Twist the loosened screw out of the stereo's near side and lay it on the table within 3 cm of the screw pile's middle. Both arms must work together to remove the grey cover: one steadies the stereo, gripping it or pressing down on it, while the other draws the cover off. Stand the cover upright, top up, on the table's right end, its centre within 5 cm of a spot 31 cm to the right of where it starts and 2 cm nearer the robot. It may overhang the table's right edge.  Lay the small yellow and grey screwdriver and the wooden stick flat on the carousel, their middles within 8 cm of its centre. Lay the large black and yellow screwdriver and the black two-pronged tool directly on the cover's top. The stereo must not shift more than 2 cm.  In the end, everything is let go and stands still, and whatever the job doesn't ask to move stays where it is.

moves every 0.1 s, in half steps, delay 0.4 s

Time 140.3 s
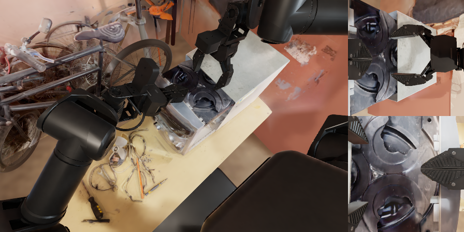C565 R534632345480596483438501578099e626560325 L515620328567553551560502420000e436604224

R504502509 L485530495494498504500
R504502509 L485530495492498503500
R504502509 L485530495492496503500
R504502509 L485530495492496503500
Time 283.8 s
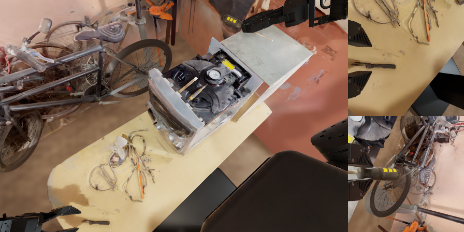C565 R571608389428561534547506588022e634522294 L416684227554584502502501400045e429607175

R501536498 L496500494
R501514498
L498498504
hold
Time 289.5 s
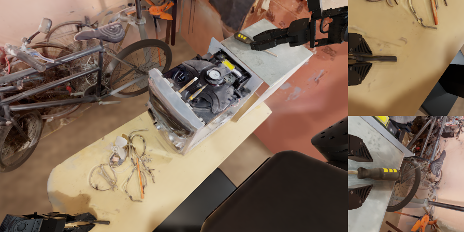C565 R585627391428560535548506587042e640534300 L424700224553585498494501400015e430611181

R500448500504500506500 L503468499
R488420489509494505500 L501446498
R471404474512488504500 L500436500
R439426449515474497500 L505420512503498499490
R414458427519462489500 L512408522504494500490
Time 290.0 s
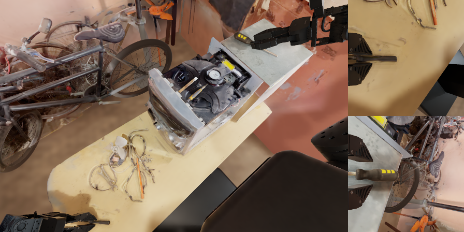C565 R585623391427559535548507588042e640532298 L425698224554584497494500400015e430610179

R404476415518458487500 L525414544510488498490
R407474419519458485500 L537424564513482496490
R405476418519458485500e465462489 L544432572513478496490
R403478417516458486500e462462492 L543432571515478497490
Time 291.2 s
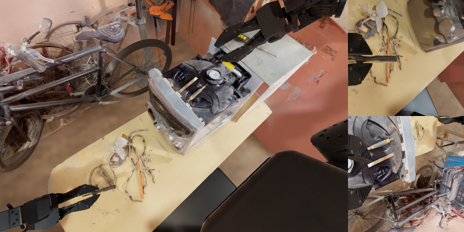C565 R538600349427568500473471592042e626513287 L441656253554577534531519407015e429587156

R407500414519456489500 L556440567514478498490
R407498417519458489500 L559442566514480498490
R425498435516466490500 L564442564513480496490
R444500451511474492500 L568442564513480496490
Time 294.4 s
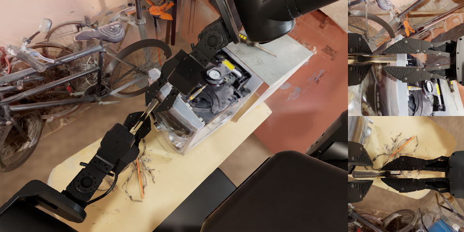C565 R489612310447582480421461548020e588507299 L483616303525551582579538452015e425599181

hold
hold
hold
hold
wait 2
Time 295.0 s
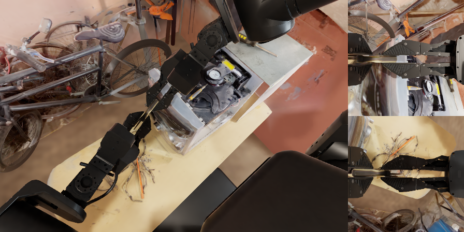C565 R489612311447582480421461547015e588507299 L483616303525551582579539452015e425599181

L500502500500500500522
L500502500500500500522
L502502501500500500518
L503502499500500500508
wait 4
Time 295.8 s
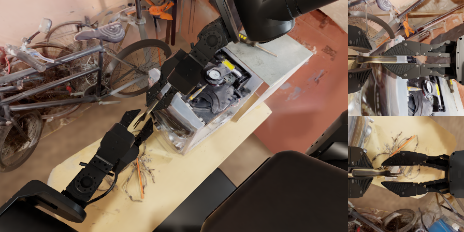C565 R489612311447582480421461547015e588507299 L483615303525551583579539452034e425599181

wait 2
L496492487
L492482471
R520484514 L481464450
R536468530 L475454434
R563450552496506503490e586508499 L471450429
R583442567496510504490e606514493 L474450428
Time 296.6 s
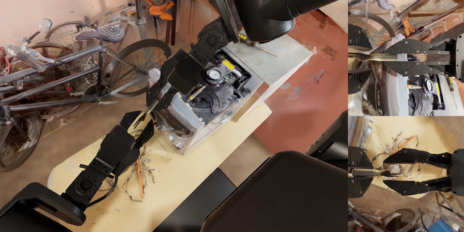C565 R489612311447582480421461547015e589507299 L483615301525551582579538452035e425597178

R601456571493520510490 L479462444
R610474567490528511490 L484474461
R619488558487530509490 L493488478
R618490560487530509490 L494496495
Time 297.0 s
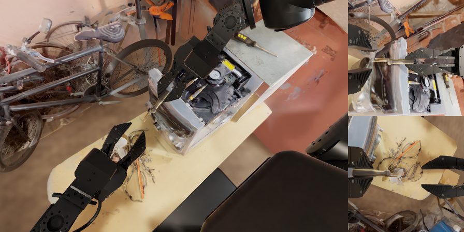C565 R500606317448583479421462549015e600508298 L479606287526551582579538452035e427585161

R619490561487532509490 L500500500
R619490562488532510490
R620490563488532510490
R620494563487532509490
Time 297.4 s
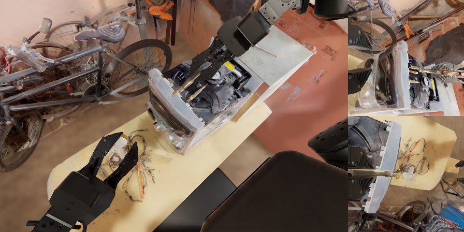C565 R523602330440579484434463565015e621513293 L476602280525551582579539452035e433572148

R621492566487532509490
R621492566488532510490
R620502563486538511490
R620510559481544511490
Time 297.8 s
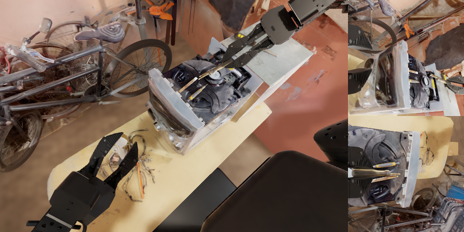C565 R547600342433574490451467581015e634518285 L476602280525551582579539452035e433572148

R603526545478554513490
R587540535475560514490
R573548519472560515490
R563552514472560515490
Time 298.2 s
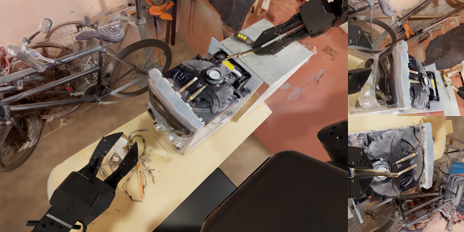C565 R572600355427569500476474593015e640521280 L476602280525551582579539452035e433572148

R554556509473558513490
R550560507476554512490e496494500
R530562502485530508490
R512566495492510503490
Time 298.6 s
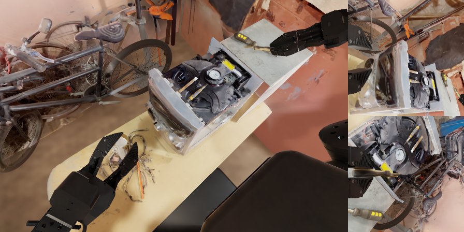C565 R589608362425562521520491598014e642522276 L476602280525551582579539452035e433572148

R501540498
R500514500
hold
hold
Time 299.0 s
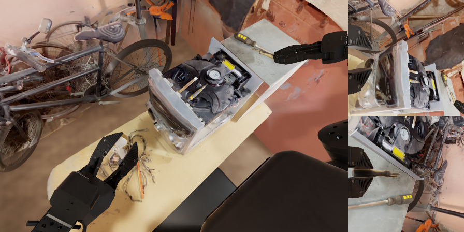C565 R597620363429561535548506588014e642522276 L476602280525551582579539452035e433572148

hold
R499504502
R499506502
R500508500
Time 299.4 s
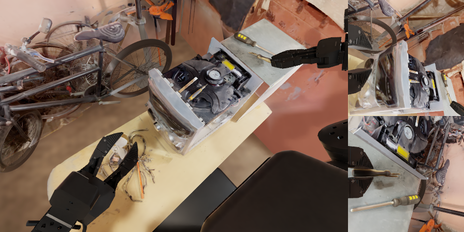C565 R597623363429561535549507587014e644524278 L476602280525551582579539452035e433572148

R501508498
R500508500
R500508500
R500510500
R502508501
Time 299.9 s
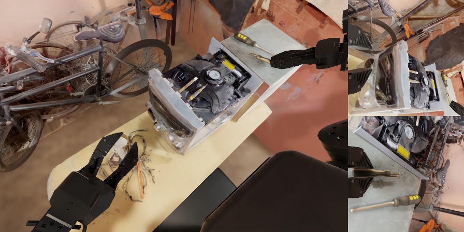C565 R597624363429561535548507587014e644525278 L476602280525551582579539452035e433572148

R500508500
R500508500
R500508500
R500506500
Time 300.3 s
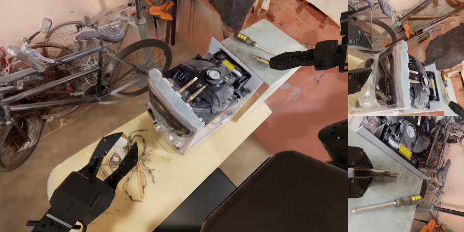C565 R597626363429561535548507587014e644526279 L476602280525551582579539452035e433572148

R499506502
R500508500
R501512498
R500500500
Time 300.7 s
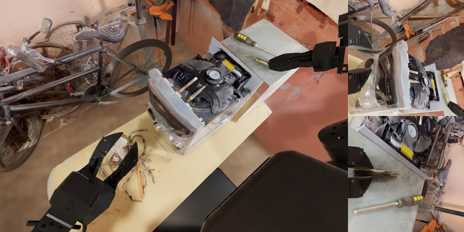C565 R597627363429561535548507587014e645526280 L476602280525551582579539452035e433572148

R500500500500500500490
R501500498
hold
hold
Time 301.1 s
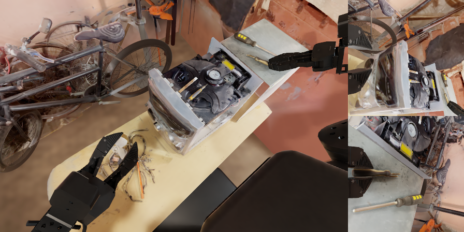C565 R597627364429560535548506587014e645527280 L476602280525551582579539452035e433572148

hold
R500500500500500500522
R500500500500500500522
R500500500500500500518
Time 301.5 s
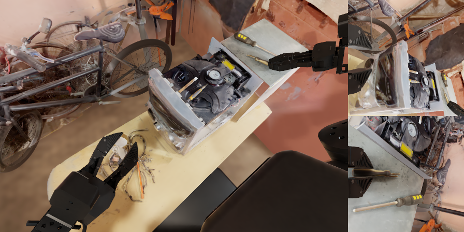C565 R597627364429560536548506587014e645527280 L476602280525551582579539452035e433572148

R500500500500500500508
hold
hold
hold
hold
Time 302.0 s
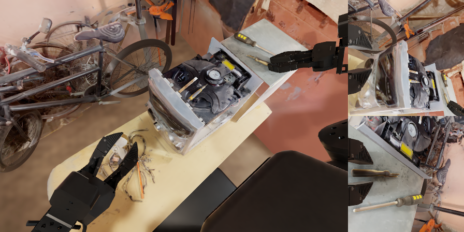C565 R597627364429560536548506587034e645527280 L476602280525551582579539452035e433572148

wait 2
R500478500501500503500
R500458500
R501428503504502504500
R499410502505500507500
R501420503505500507500
R500440504504502504500
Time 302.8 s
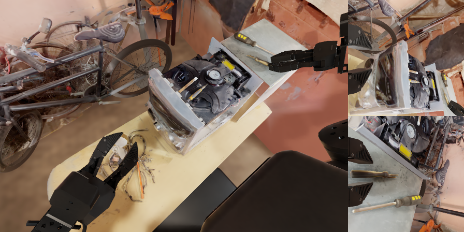C565 R597625363428560535548506587035e645526279 L476602280525551582579539452035e433572148

R497470501
R498488499
hold
hold
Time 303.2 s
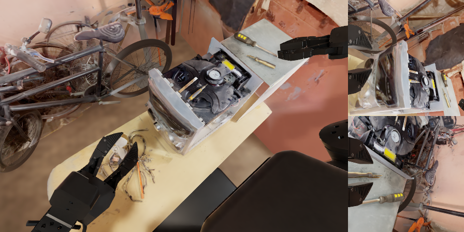C565 R597610364426556537549506587035e642521272 L476602280525551582579539452035e433572148

hold
hold
hold
hold
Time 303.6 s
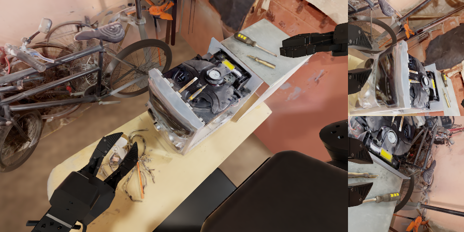C565 R597607364426555538549506587035e641520270 L476602280525551582579539452035e433572148

hold
hold
hold
hold
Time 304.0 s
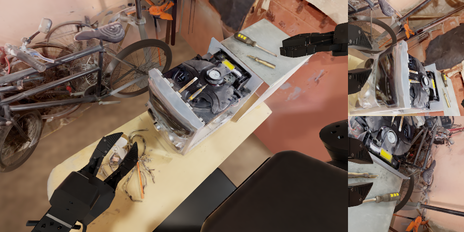C565 R597607364426555538549506587035e641520270 L476602280525551582579539452035e433572148

hold
hold
hold
hold
